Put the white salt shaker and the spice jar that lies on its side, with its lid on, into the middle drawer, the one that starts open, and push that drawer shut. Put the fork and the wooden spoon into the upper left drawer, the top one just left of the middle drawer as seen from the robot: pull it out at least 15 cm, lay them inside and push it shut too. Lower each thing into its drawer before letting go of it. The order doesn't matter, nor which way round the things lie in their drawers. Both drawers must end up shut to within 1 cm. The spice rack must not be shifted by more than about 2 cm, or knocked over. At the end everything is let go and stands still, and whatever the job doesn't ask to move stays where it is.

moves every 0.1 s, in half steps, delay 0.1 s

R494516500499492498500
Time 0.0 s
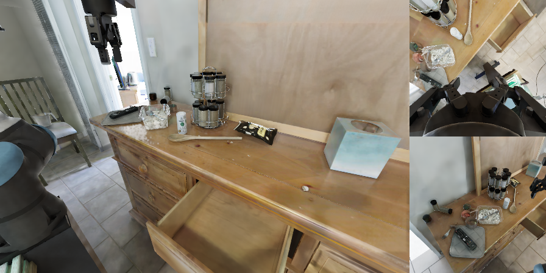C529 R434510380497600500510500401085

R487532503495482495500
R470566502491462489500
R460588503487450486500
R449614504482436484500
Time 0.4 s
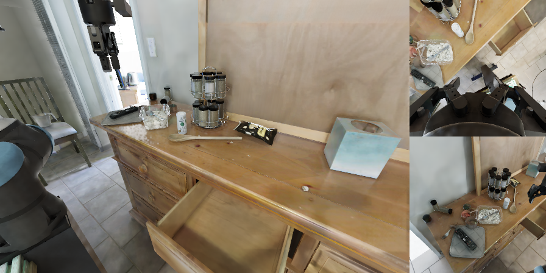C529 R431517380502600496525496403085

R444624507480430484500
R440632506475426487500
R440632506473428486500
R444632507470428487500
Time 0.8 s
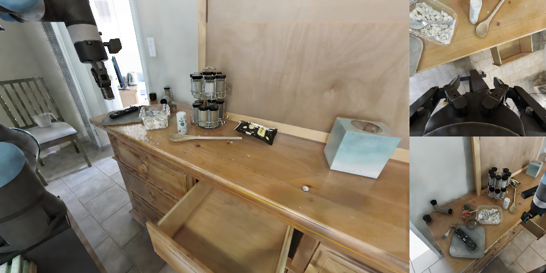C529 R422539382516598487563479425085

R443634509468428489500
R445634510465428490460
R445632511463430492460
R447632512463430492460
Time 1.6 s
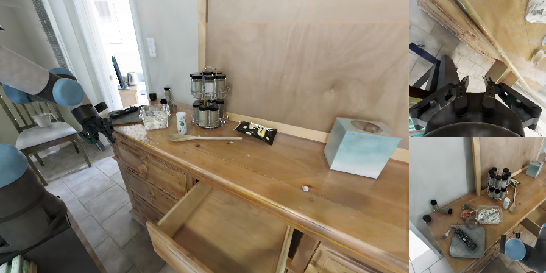C529 R403586388548584474588455515040

R469616535465430484500
R481606545466432480500
R486598548465432478500
R499580556459436476500
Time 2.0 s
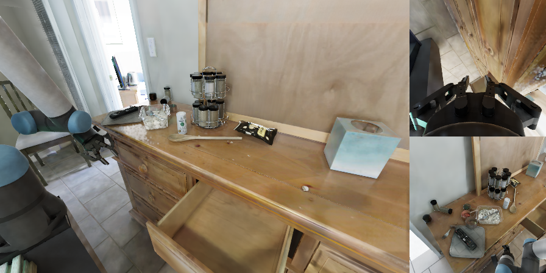C529 R398607396567572482566454560040

R507566558455438477500
R527550553458452480500
R539542544463460485500
R545534525476478491500
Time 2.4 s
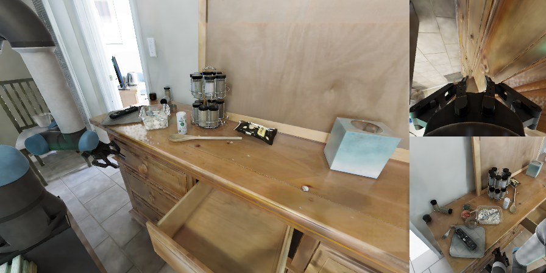C529 R401618407580559492533467589040

R543532510487488496500
R528520497
R511510497
R499502496
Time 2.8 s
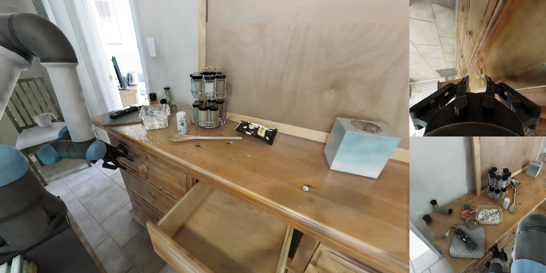C529 R407623409583556494525473593040

R499502496
R501502496
R501502496
hold
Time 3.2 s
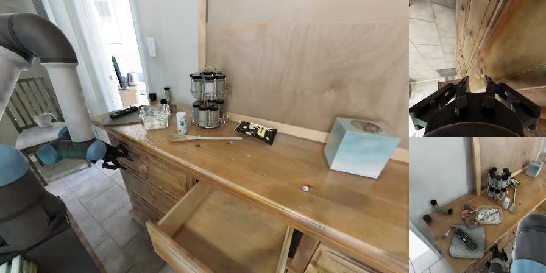C529 R407623409583556494525473593040

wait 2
R513508497
R525514499
R532520497
R532520497
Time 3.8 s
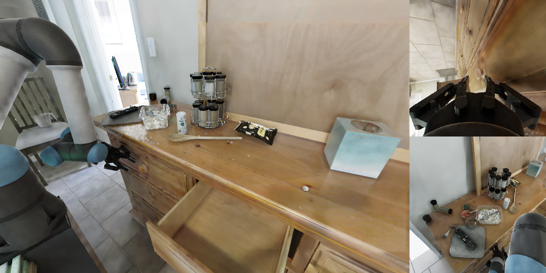C529 R410624409583556494525474593040

R524518494
R518514495
R512512493
R512512493
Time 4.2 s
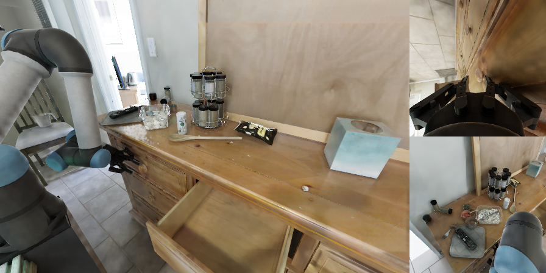C529 R414627408583556494525474593040

R507508496
R502504499
hold
hold
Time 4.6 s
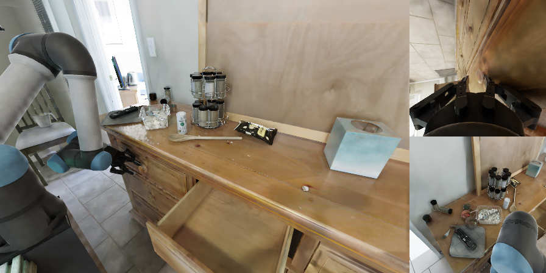C529 R416628407583556494525474593040

R497502495
R493502490
R485502479
R481502472
R472502459
R465502448499500504500
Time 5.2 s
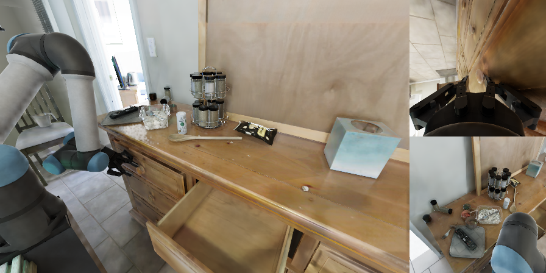C529 R413628404583556494525473593040

R453500433
R446500425501500504500
R444500420503500505500
R446500420503500505500
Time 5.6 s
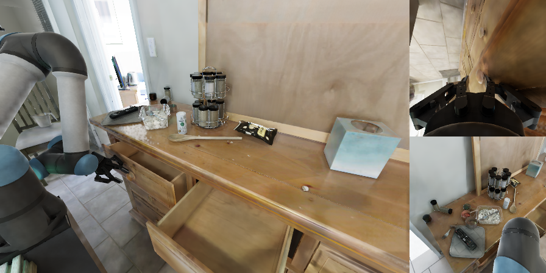C529 R405628392581558494526474593040

R446500420503500505500
R445500422503500505500
R451500430
R457500440501500504500
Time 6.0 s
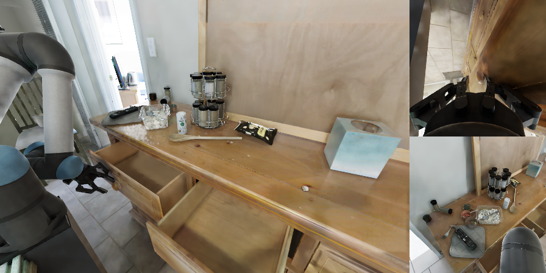C529 R395629377580560495527473592041

R469498456
R474498466
R486498484
R493500494
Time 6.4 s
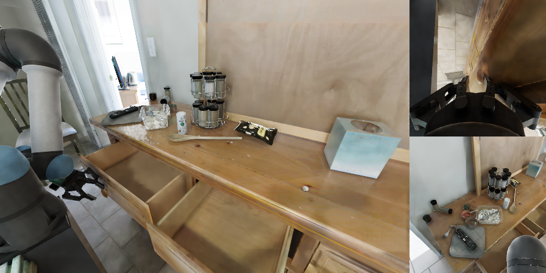C529 R390628369579561495527473592040

hold
hold
hold
hold
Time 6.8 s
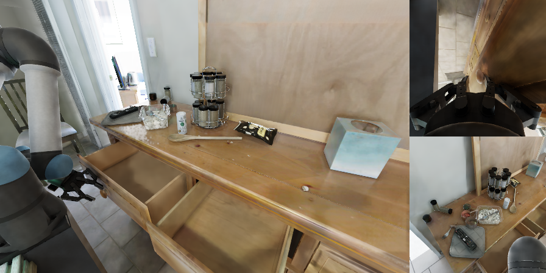C529 R389628369579561495527473592040

R491490504
R481478509
R476452512
R480434513501502502500
R485398517505504504500
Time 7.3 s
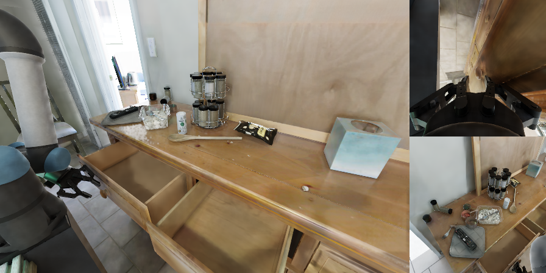C529 R386623370579562494527473592040

R491374518510506503500
R486358544523512507500
R480362565534520512500
R484376595541526518500
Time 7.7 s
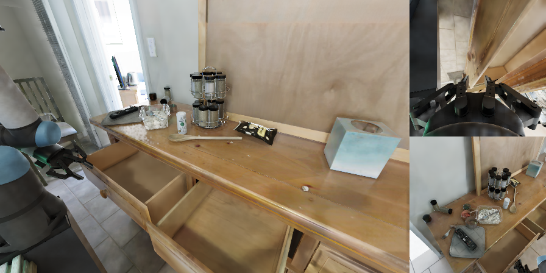C529 R384601375576564495533467588040

R497388607540528520500
R511404624538526521500
R520410628535524522500
R528420635531520523500
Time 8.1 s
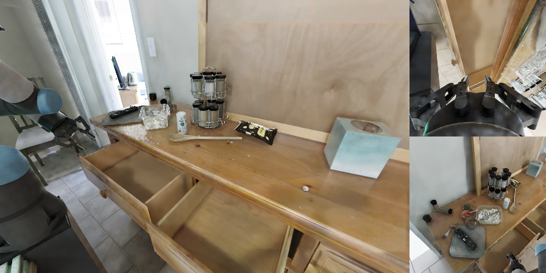C529 R384581394567574500552453571040

R534424636528520525500
R539432640528518525500
R542436639526518526500
R545446642524518525526
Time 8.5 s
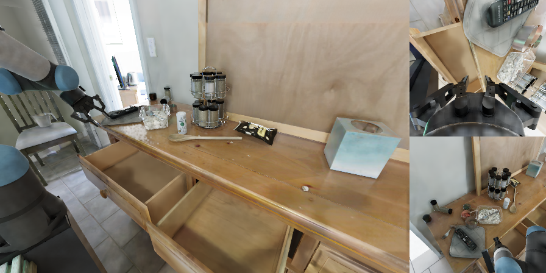C529 R390568419555583507568451555040

R549450643523518527526
R553462644523520527523
R557466645523520527511
R559476645522520527500
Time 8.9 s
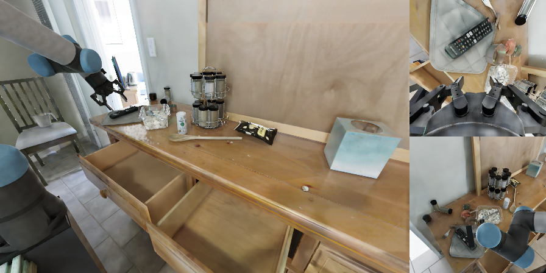C529 R398559445541590514581457539066

R561480646521520529500
R563488645519520530500
R565490645517522530500
R566496643517522530500
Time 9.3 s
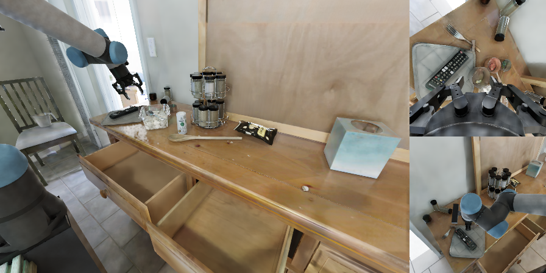C529 R409556472526594522592469523066

R566500643517522530500
R568506642516520532500
R570508642514520531500
R564518628511518528500
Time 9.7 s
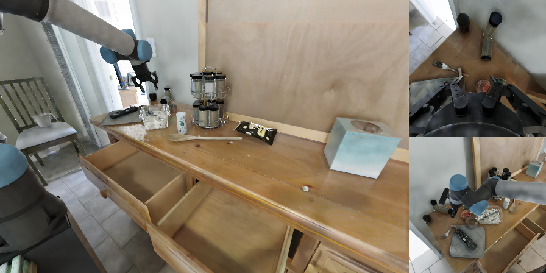C529 R421555498511595529599486507066

R555528615507516525500
R535538576504510516500
R520542547502506509500
R508530517
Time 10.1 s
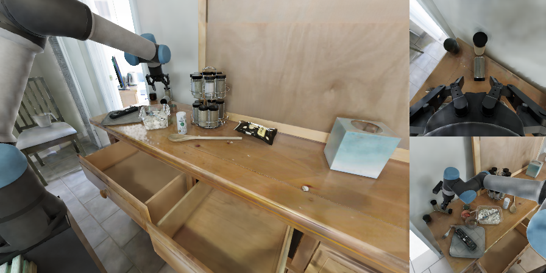C529 R429560517501594533600500498066

R506514510
R503502503
R503502503
R503502503
R503502503
hold
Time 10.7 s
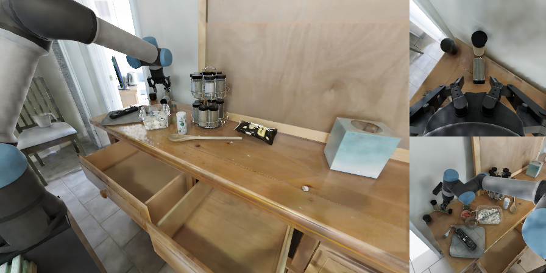C529 R430563518500594533600500498066

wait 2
R505514505
R507530510
R509556519
R510572524502498499500
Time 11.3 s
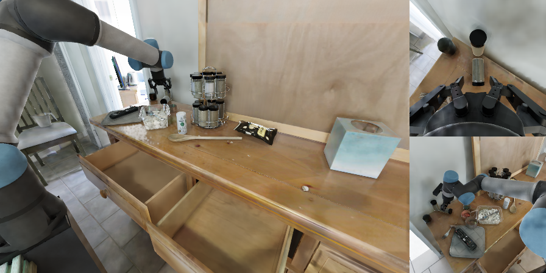C529 R431566520500594533600500498066

R506568523
R501552519
R499538512
R497532512
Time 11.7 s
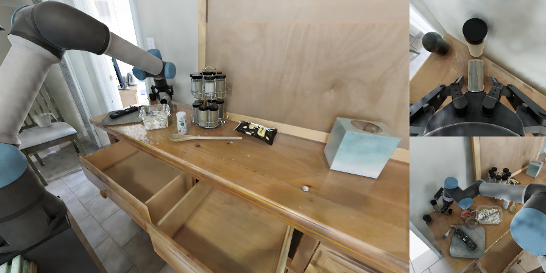C529 R432577523501594534600500498066

R496518507
R495506503
R496500501
R496500501
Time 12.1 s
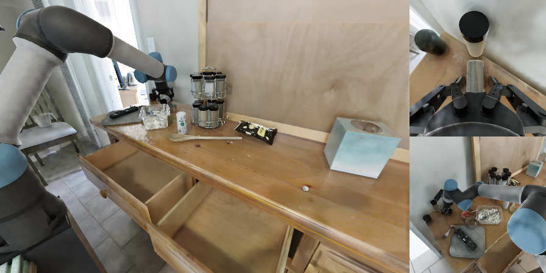C529 R432580524501594534600500498066

R496500501
R496498501
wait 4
R500498500500500500460
R500498500500500500460
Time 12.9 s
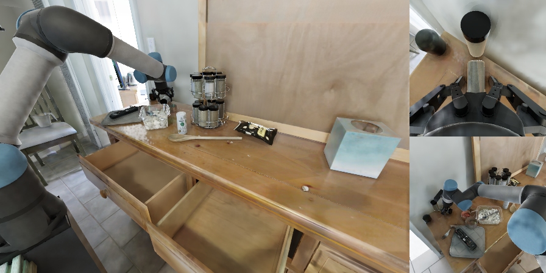C529 R432580525501594534600500498065

R500498500500500500460
R500498500500500500460
R500498500500500500460
R500498500500500500460
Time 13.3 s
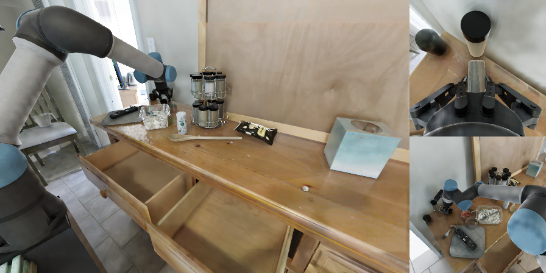C529 R432580524501594534600500498040

R500500500500500500460
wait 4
R500480500
R500460500
R499420487
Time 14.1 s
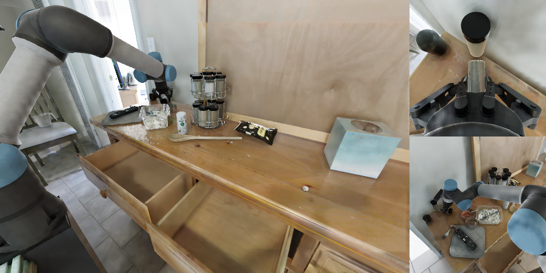C529 R432579524501594534600500498040

R499396475500502500490
R498400433500506500490
R498422398500508500490
R498444360500510500490
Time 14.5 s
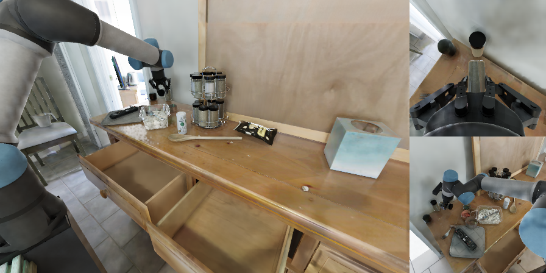C529 R431563517501594534600500497040

R499454348500510500490
R501464340500510500490
R504466339500510500490
R506470338500510500490
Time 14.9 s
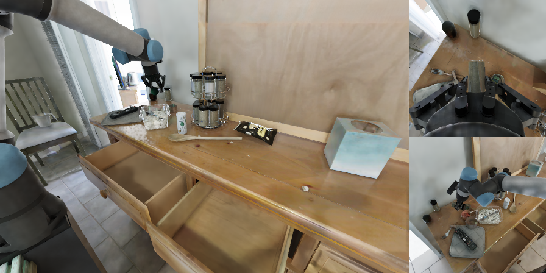C529 R430555489503594533600500491040

R508474338500512500490
R512480339500512500490
R517484338500510500490
R521488338500510500490
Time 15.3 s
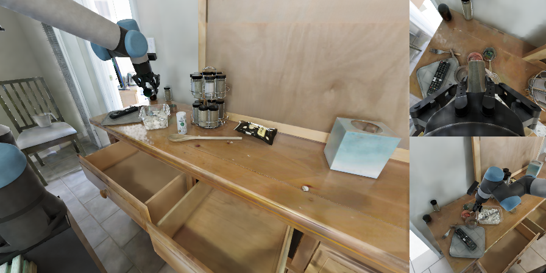C529 R431550460505594532599500484040

R523492338500510500490
R525496339500512500490
R529500338500510500490
R533506339500510500490
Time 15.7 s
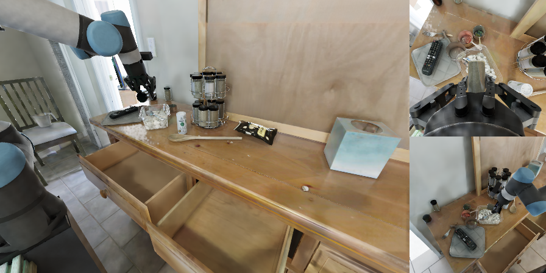C529 R436548430508594532597500477040

R537510340500510500490
R540518343499512502490
R544522344499512502490
R551532348500510500490
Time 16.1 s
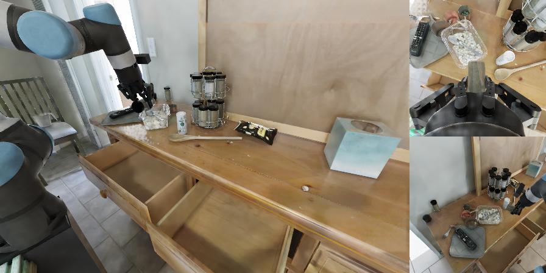C529 R443550401510595531596500471040

R556536352500510500490
R564546356502510501490
R569550359501512502490
R575562367502512501490
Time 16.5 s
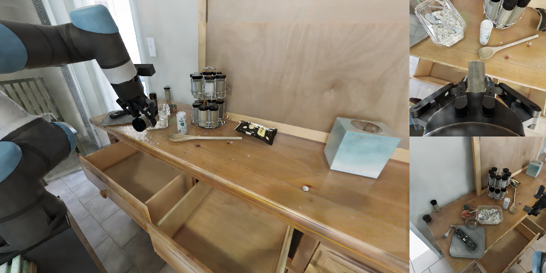C529 R454556373512595530594500465040

R579568375500512500490
R583578384500510500490
R587584390499510502490
R586600402501510502490
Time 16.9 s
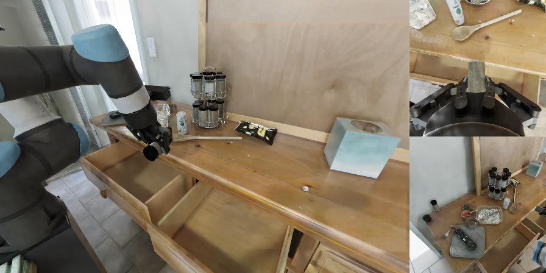C529 R469568351514595529591499459040

R583610411502512501490
R578626431502512501490
R572636443502512501490
R562650465502512501490
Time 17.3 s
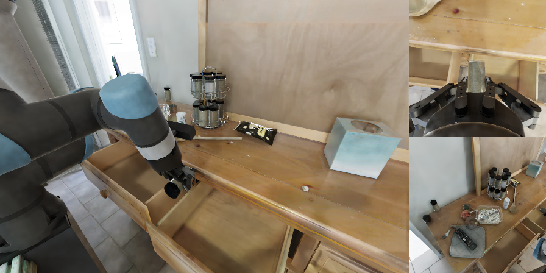C529 R484588335517594529588499452040

R555654480502512501490
R543656502502512501490
R536654512501512502490
R524632517502508501490
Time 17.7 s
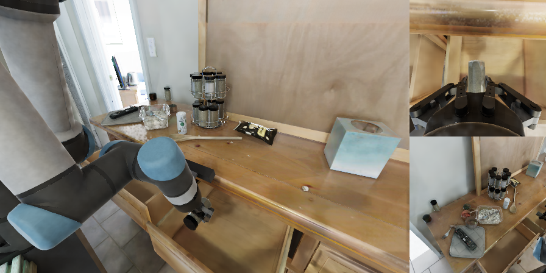C529 R495615332519594528584499446040

R517612515502506501490
R507580512
R504566509
R501554504
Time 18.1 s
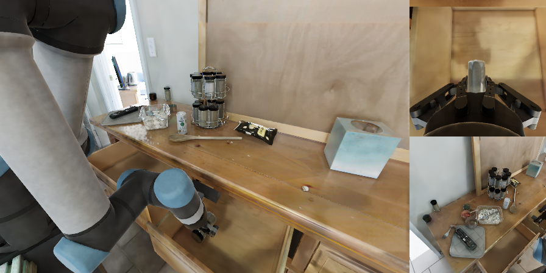C529 R498634335520594528582499443040

R499552502
R498532501
R498514501
R498502501499502502520
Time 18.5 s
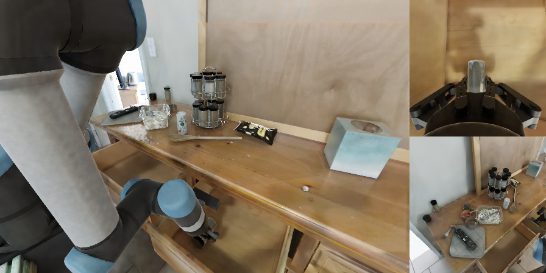C529 R498641335520594528582499443040

R498502501499502502520
R498502501500500500520
R500500500502500501514
hold
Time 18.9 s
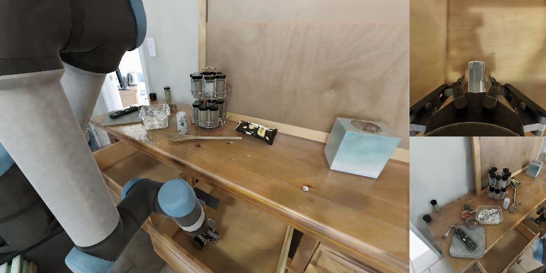C529 R498642335520594528582500443059

hold
hold
hold
R495482495
R491464489
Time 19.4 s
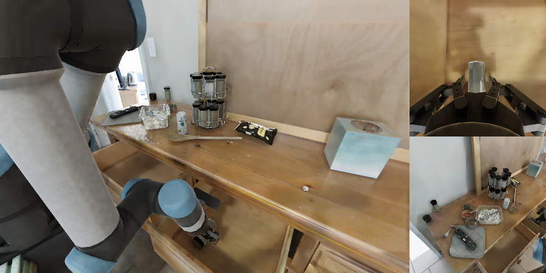C529 R498641335519594528582500443060

R485424481
R481398478
R477364485501504498500
R474350495501508498500
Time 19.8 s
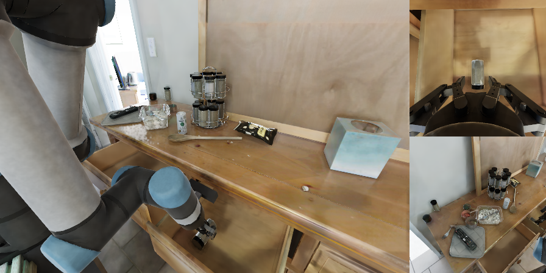C529 R495627332519594528582501442060

R464342509498510499500
R458346515498510499500
R445354532500508500500
R436360542500508500500
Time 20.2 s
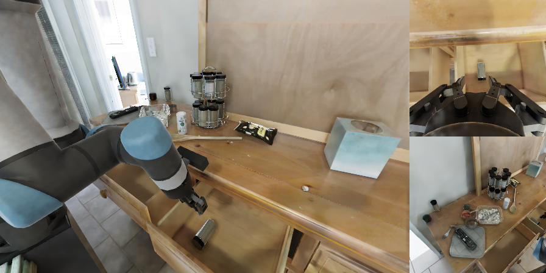C529 R489599333521594526578500438060

R426372562500508500500
R422382571500510500500
R431398597500510500506
R441408612500510500506
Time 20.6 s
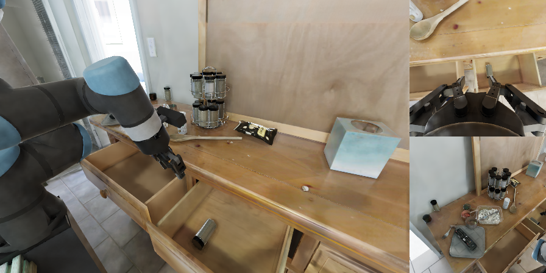C529 R476576345523594525574500433061

R461420632500508500505
R471426639500508500500
R485436648500508500500
R491442651500508500500
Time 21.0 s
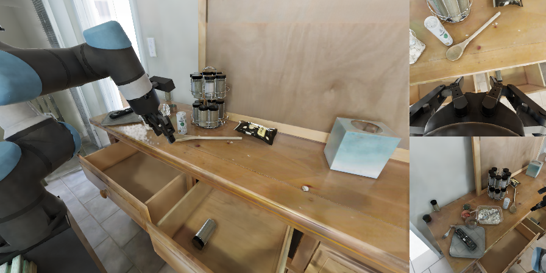C529 R468561368524594524570500429066

R497448651500508500500
R501452652500508500500
R506468641501508498500
R511482632501508498500
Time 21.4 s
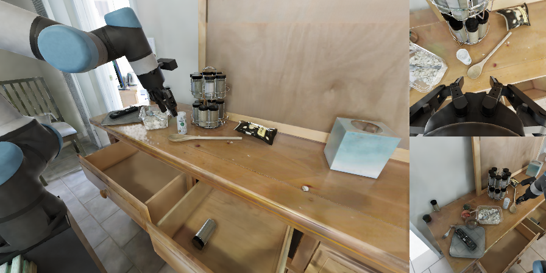C529 R468552396525594522566500425066

R512508589
R513524556
R507524519
R501512511
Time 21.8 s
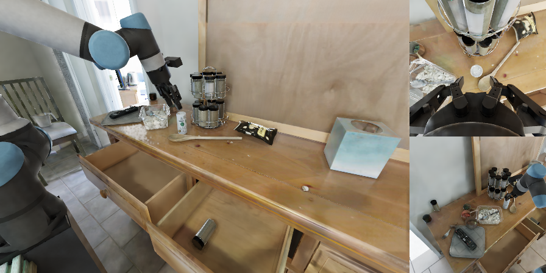C529 R470553411527594522564500423066

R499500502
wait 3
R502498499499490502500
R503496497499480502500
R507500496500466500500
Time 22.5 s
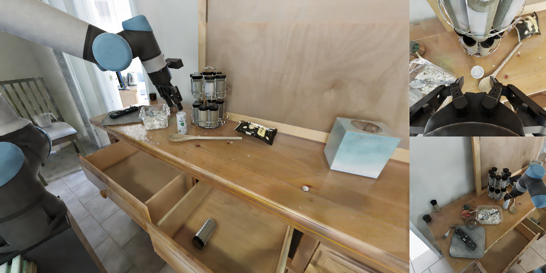C529 R470554411525594522567500426066

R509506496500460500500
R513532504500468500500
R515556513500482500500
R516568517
